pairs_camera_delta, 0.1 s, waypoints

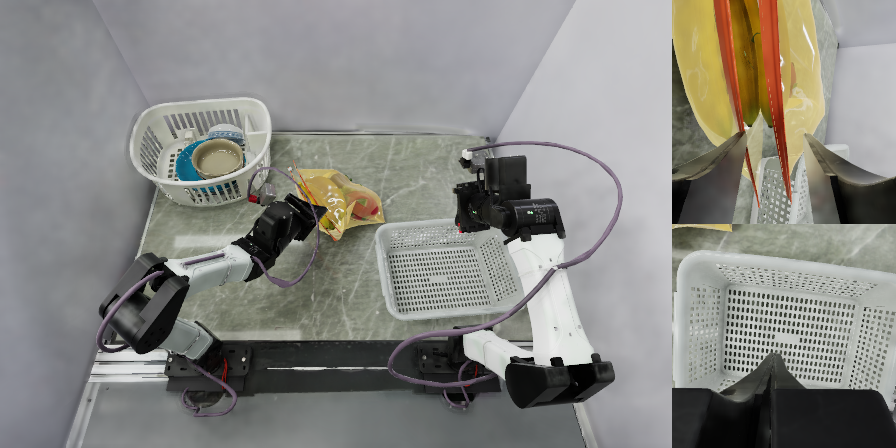R 274 -11 815, -14 -14 98, 98 -16 12, 0. L -48 -25 956, 38 -52 76, 50 -58 -64, 46. Camera 962, 1 -51 -86

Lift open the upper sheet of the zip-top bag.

R: position x=-1 y=+0 z=+0 rotation rx=+0.2 ry=-0.2 rz=-0.3 grip=+1 | L: position x=+1 y=-7 z=-5 rotation rx=+1.4 ry=+0.5 rz=-0.4 grip=-1
